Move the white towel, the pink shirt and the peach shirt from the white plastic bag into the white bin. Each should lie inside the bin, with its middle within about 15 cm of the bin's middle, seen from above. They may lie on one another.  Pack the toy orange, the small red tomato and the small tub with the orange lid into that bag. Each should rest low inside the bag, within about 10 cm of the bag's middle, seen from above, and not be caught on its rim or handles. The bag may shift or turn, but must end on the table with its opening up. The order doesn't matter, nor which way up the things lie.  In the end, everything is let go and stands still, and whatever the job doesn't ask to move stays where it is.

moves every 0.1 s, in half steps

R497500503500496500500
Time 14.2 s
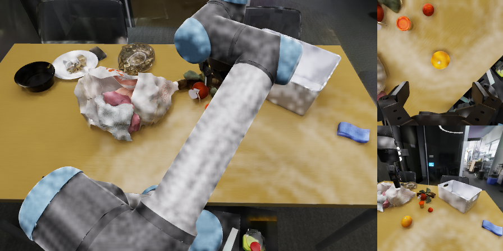C551 R520637385501600503563501422085

R487504513500484500500
R471508530500466500500
R450512550498444500500
R425518569498422500500
R397526585498402500500
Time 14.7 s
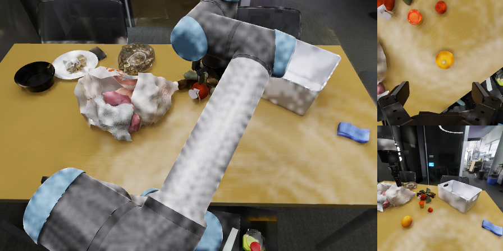C551 R514638390501600502578501437085

R367532597498382500500
R340540601498366498500
R309548601498354498500
R282554592498346498500
R261562579498342498500
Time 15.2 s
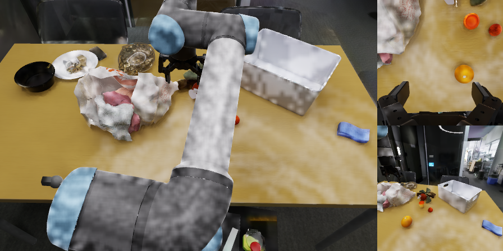C551 R490644405500600502600500501085

R309550555498378500500
R299552539498378500500
R290556522498380500500
R273562508498372500500
R266566494498372500500
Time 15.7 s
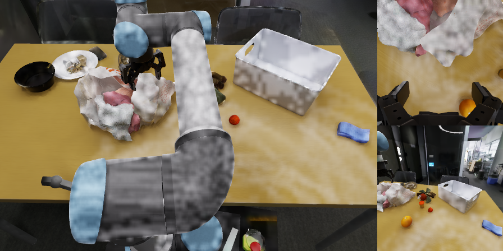C551 R458653411500600500577500564085

R272564482500378500500
R295560472500392500500
R328550470500410500500
R373538473500434500500
R418524480500458500500
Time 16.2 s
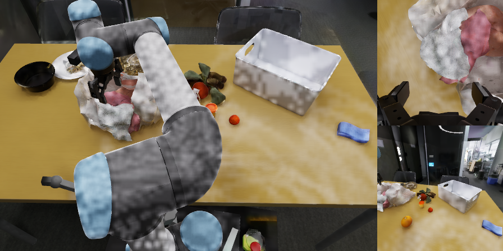C551 R430661408500600500535500594085

R452514487500476500500
R475508494500488500500
R488504497500494500500
R494504501
R496502501
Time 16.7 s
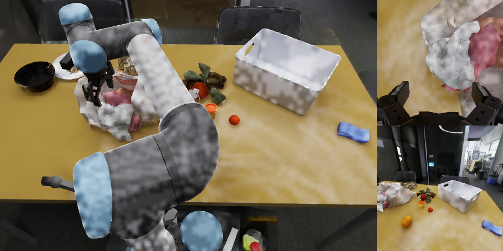C551 R426662407500600500527500596085

hold
hold
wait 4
R497518505
R489566520
R480626534500502500500
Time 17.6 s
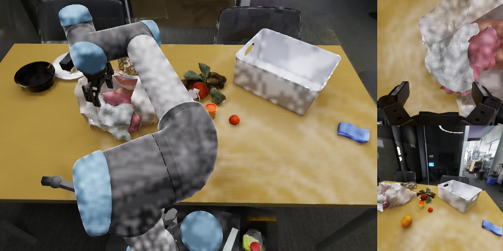C551 R425663407500600500527500596085

R474680541500504500500
R475704537
R482684527
R489634514
R495584505
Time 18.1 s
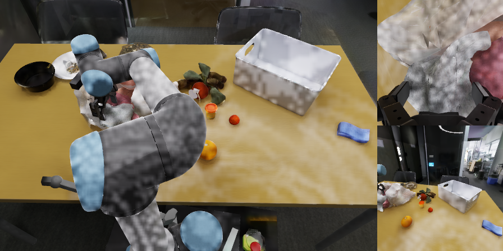C551 R421689413500600501528499596085

R498548500
R500526498
R501514496
R501506496
R501500496
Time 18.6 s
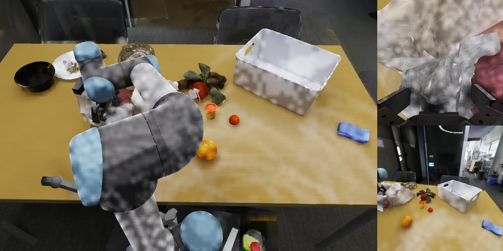C551 R421694414500600501529499596085

R501496496
R501494496
R503494497
R503494497
R503494497
R503494497
R503494497
R503494497
R503494497
R503494497
R503494497
R503494497498502500460
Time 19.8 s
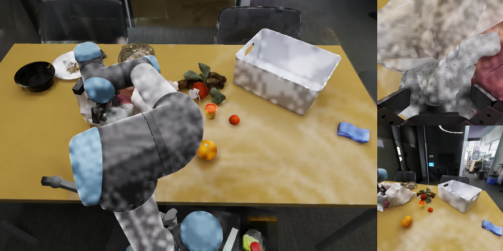C551 R421695414500600501529499596085

R503494497498502500460
R503494497498502500460
R503494497
R501494496498500500460
R503494497498500500460
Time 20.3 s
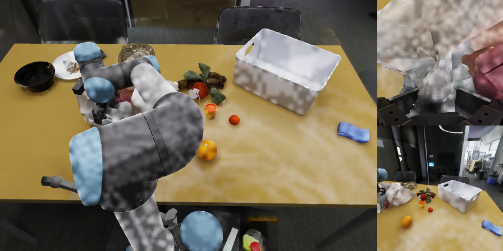C551 R421695414500600501529499596046

R503492497498500500460
R503490497498500500460
R503490495498500500463
R503490495498500500463
R503490495498500500463
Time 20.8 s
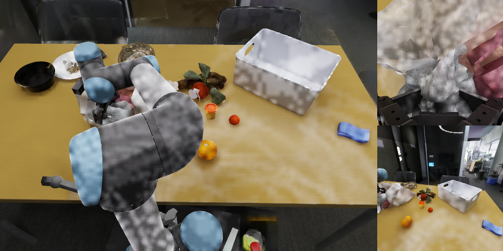C551 R421695414500600501529499596038

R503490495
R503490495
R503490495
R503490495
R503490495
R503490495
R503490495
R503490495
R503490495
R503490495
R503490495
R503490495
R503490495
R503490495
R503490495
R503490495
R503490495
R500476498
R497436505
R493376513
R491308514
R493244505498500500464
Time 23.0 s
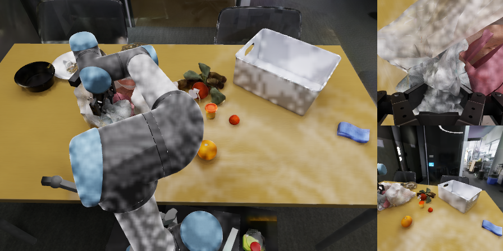C551 R420684416500600500529500596034

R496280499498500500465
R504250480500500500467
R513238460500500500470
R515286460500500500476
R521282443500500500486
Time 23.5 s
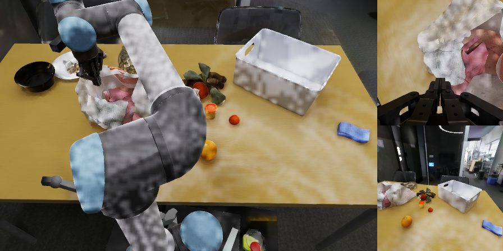C551 R420650414500600500529500596001

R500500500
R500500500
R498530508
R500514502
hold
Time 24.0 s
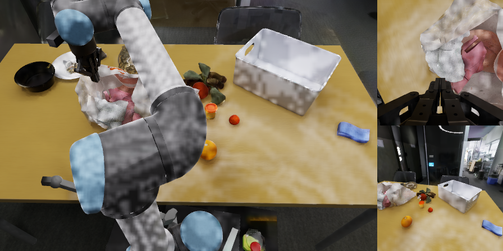C551 R420648414500600500529500596001

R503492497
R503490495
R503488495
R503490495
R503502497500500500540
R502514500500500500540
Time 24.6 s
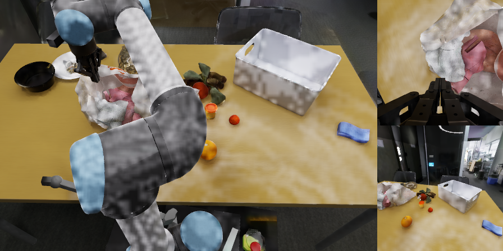C551 R420648414500600499529500596001

R500526502500502500540
R499538506500502500540
R499540506500502500540
R498544508500502500540
R498546510500502500540
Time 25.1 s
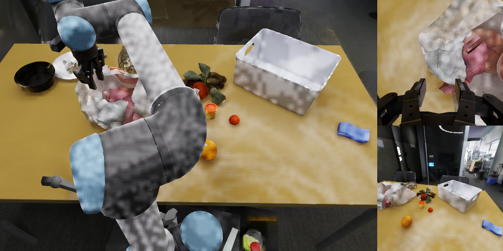C551 R420653414500600499530501595045

R498550510500502500540
R497552512500502500536
R498550510500502500522
R498550510500502500509
R498548510
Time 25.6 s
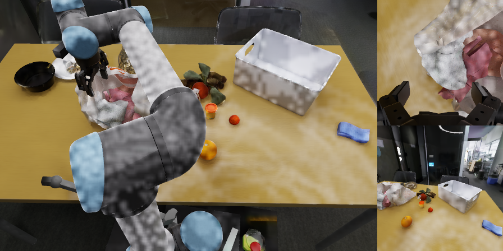C551 R419659415500600499530501595084

R498548510
R498546510
R498542510
R498538508
R498534508
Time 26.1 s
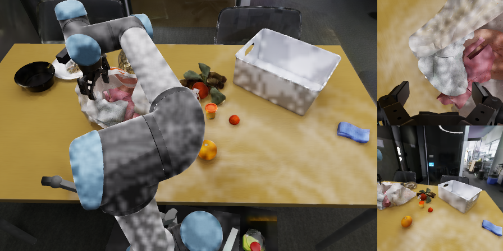C551 R419665416500600499531501595085

R499530506
R499528506
R499528506
R499526506
R499524506
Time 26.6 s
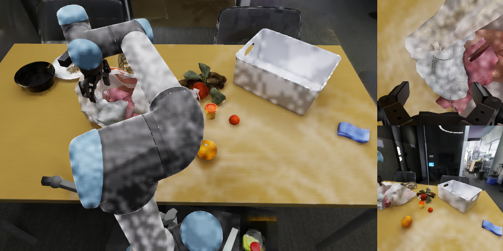C551 R419669417500600499531501595085

R499522506
R499522506
R499520506
R499518504
R499518504
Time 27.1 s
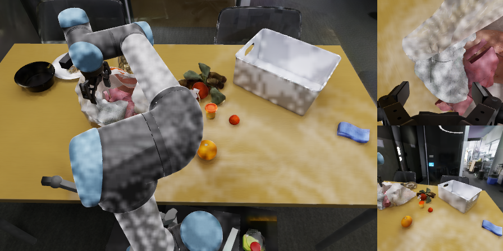C551 R418671417500600499531501595085

R499516504
R499516504500502500500
R499514504
R499514504
R499514504
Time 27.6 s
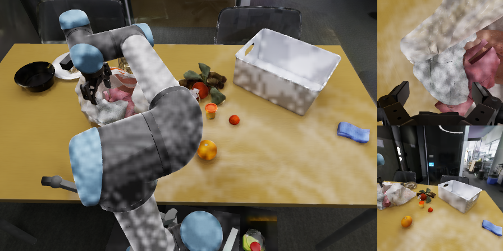C551 R418672418500600499531501595085

R499514504
R499514504
R501514504
R501514504
R501514504
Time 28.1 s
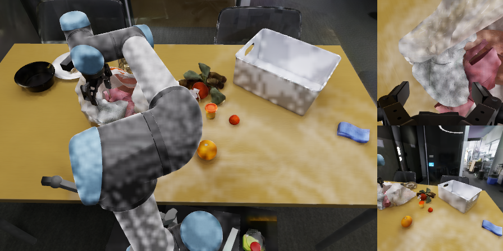C551 R418673418500600499531501595085

R500512502
R500510502
R500510502
R500508502
R500508502
R500506502
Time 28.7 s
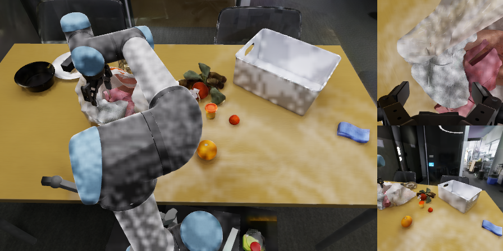C551 R418674418500600499531501595085

R500504502
hold
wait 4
R502510500
R502522498
R502530498
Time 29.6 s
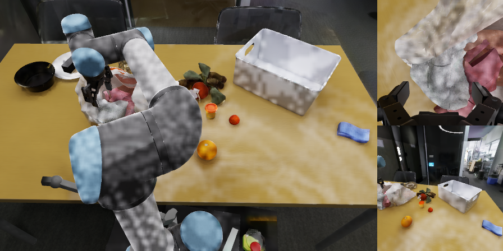C551 R418676418500600499532501595085

R502540498
R502544498500498500500
R502544498
R502542500
R502540500
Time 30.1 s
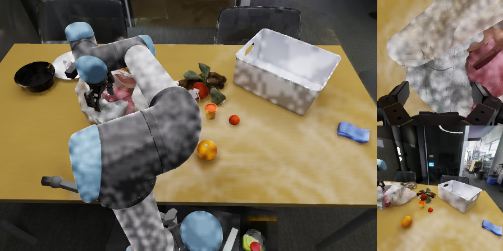C551 R419682418500600499531501595085

R502538500500496500500
R502534498
R502532498
R500530498
R500526500
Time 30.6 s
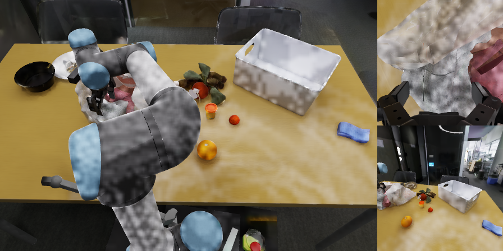C551 R419687418500600499530501595085

R500524500
R500522500
R500520500
R500518498
R502516498
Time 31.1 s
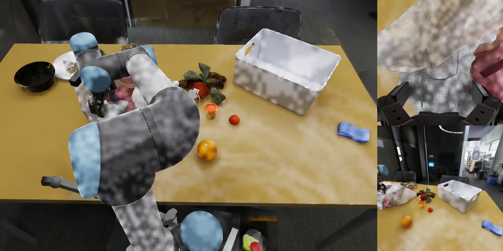C551 R419690418500600499530500595085

R502516498
R502514498
R502514500
R500512500
R500512500
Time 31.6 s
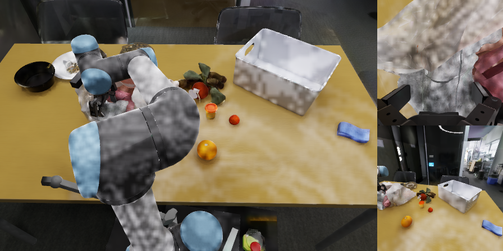C551 R419692418500600500530500595085

R500512500
R500512498500498500500
R500512498
R500512498
R500512498
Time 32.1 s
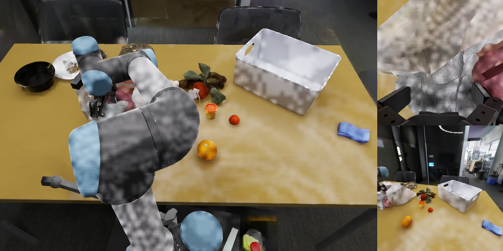C551 R419693418500600500530500596085

R502512498
R502512498
R502512498
R501512496
R501510496
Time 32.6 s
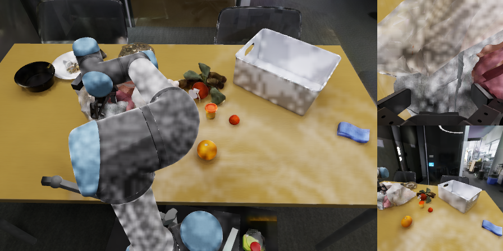C551 R419694418500600500529500596085

R501508496
R500508498
R500506498
R500506498
R500506498
R500504498
R500504498
R501504496
R501504496
R501504496
R500504498
R500504498
R500504498
R500504498
R500504498
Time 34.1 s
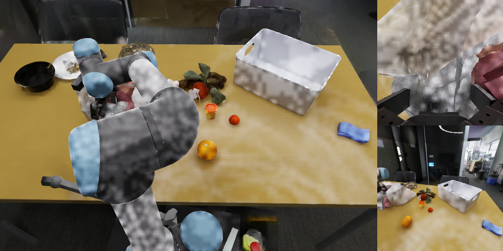C551 R419695418500600500529500596085

R500504498
hold
hold
hold
hold
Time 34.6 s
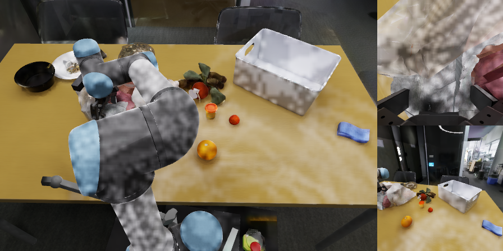C551 R419695418500600500529500596085

hold
hold
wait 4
R500500500500498500460
R500500500500498500460
R500500500500500500460
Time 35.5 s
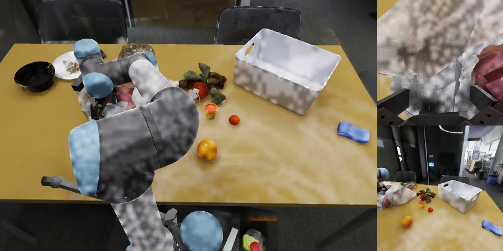C551 R419695418500600500529500596079

hold
R500500500500500500460
R500496498500500500460
R500490498500500500460
R500492498500500500460
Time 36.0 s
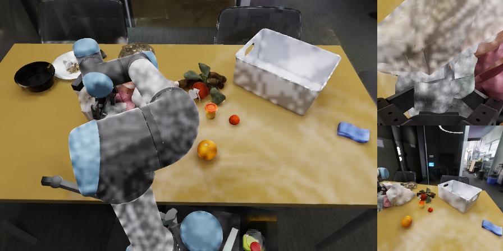C551 R419694418500600500528500596060

R500494498500500500460
R500496498498500500460
R500498498
hold
hold
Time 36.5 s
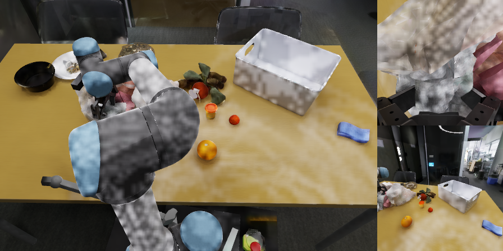C551 R419694418500600500528500596058

hold
hold
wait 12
R501494496
R503488497
R503482497
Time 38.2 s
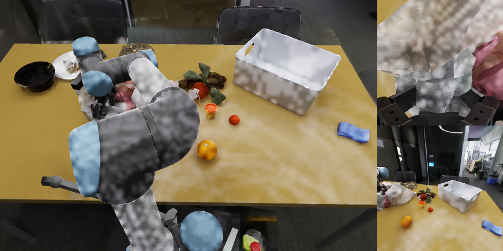C551 R419693418500600500528500596056

R503476497
R503474497500500500460
R503472497500500500460
R503470497500500500460
R503466497500500500460
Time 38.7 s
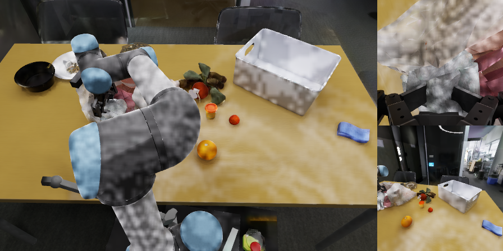C551 R419691418500600499528501596029

R502470498500500500470
R502474500500502500473
R502480500502502500478
R502484502502502500478
R500486502502500500478
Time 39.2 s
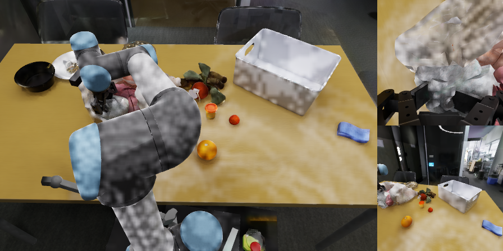C551 R420689417500600499528501596022

R500486502
R500488502
R500490502
R500494502
hold
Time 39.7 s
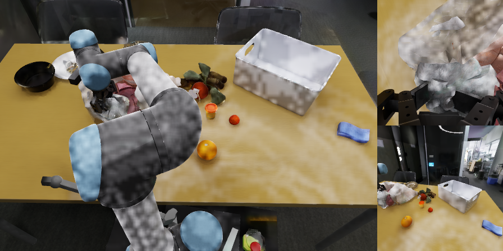C551 R420687417500600500528500596022

hold
hold
hold
hold
R501492496500500500514
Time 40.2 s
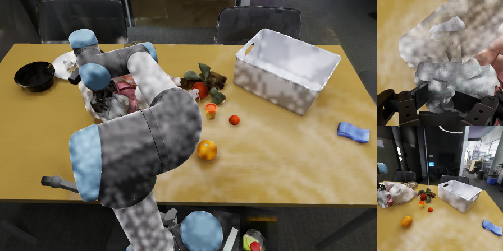C551 R420687418500600500528500596022

R503480495500500500505
R504468493500500500511
R504460493500500500511
R503466495500500500509
R504464493500500500514
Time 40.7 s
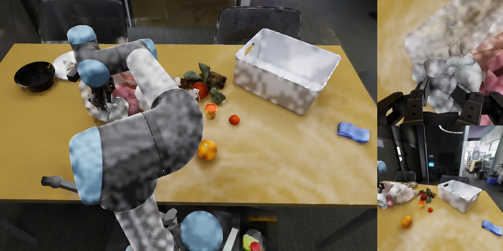C551 R420683417500600500528500596032

R504462493500502500511
R504458491500502500510
R500500500500500500510
R500500500
R500508502
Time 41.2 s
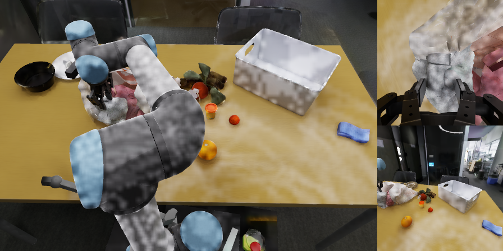C551 R420679416500600500528500596042

R500508502
R500506500
R500506500
R500506500
R500506500
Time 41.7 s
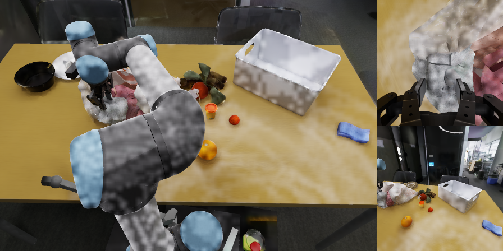C551 R420679416500600500528500596042

R500504500
hold
hold
hold
hold
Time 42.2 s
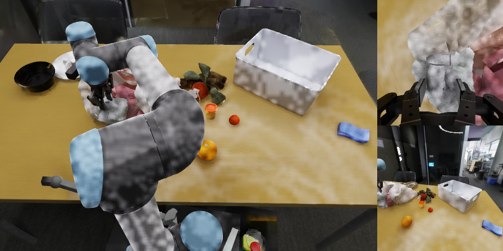C551 R420680416500600500528500596042

hold
hold
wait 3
R502488500500500500513
R504476501500500500513
R506464501500500500513
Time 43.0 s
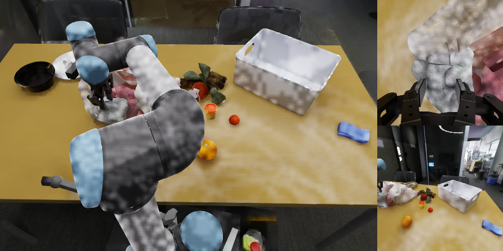C551 R420679416500600500528500596047

R506462499500500500513
R513458499500500500533
R516456500500500500530
R523456499500500500530
R525454499500500500530
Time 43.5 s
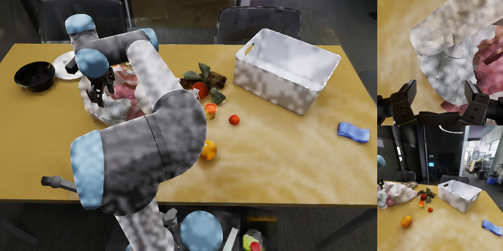C551 R422675417500600500528500596066

R523458499500500500519
R527462500500500500505
R531464501
R534464502
R536466502
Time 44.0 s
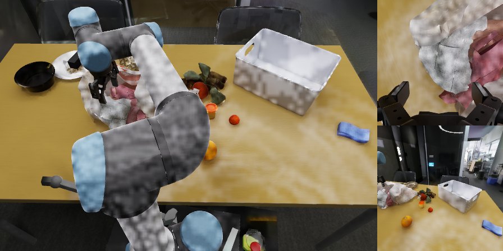C551 R426670417500600500529500596085

R529474500
R519480498
R511486498
R507490497
R502492498
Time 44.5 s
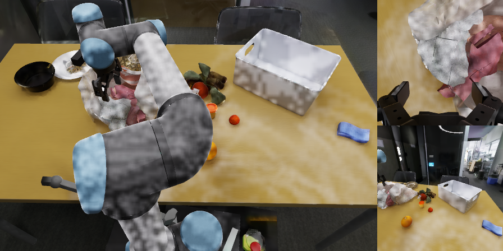C551 R429667417500600500529500596085

R502492498
R500494498
R500494498
hold
hold
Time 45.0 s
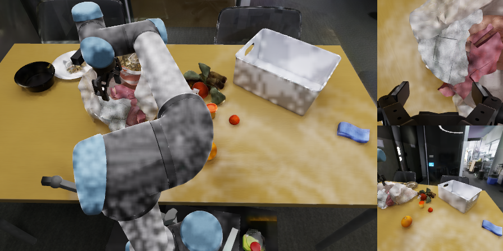C551 R430666417500600500528500596085

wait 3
R502506502500496500500
R508514510502486500500
R516526518506472501500
R524540528512454503500
R535552537516440504500
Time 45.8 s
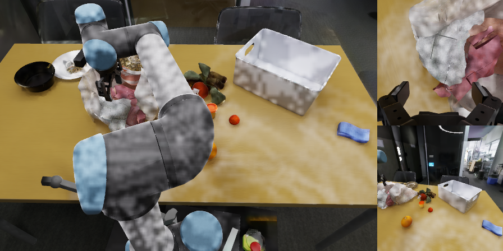C551 R431668418500600501521499598085

R540560540518430502500
R544562541518424502500
R545560537518426500500
R542554530517434498500
R534542522515450497500
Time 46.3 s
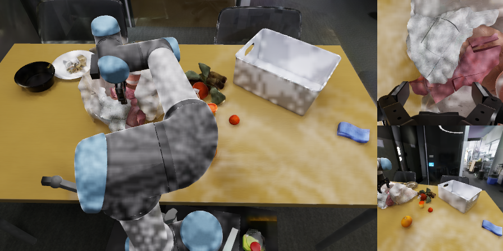C551 R437677424497599510482490598085

R523528515511466498500
R512518509506480499500
R507510506504490499500
R503506503
R502504500
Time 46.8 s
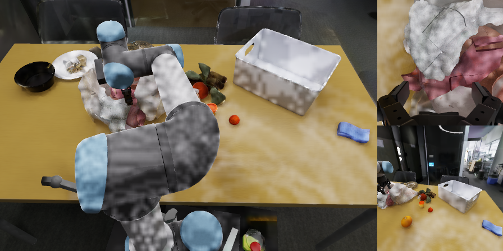C551 R439679425496599513470487595085

R502504500
hold
hold
hold
hold
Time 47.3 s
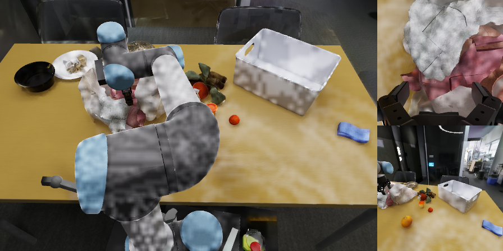C551 R440680425496599514470486594085

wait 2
R497510495500510502500
R495520493500518502500
R494528488500526502500
R492530488500524500500
R492530488500524500500
R492530490498522500500
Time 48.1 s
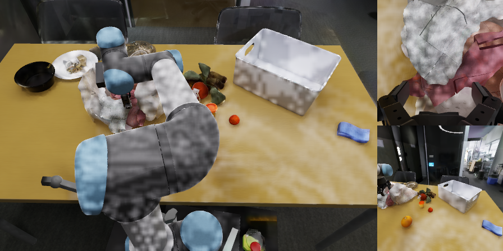C551 R439683424497599514481486597085

R492532490498522500500
R492532490498520500500
R494530492498518500500
R494524492500514500500
R495522495500508500500
